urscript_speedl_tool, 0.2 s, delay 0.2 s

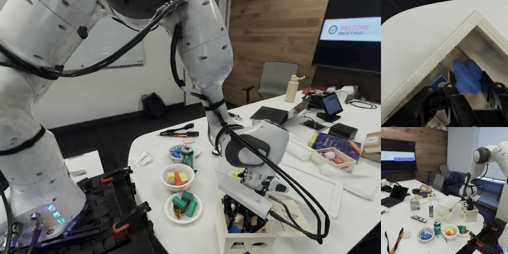R 139 543 358, -25 94 -23, -71 -2 70, 35. Camera 636, 0 46 89, 100 0 0

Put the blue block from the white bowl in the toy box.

speedl(in_tool([-0.001, 0.002, 0.002, 0.02, 0.02, -0.01]), a=5)
rq_move(109)
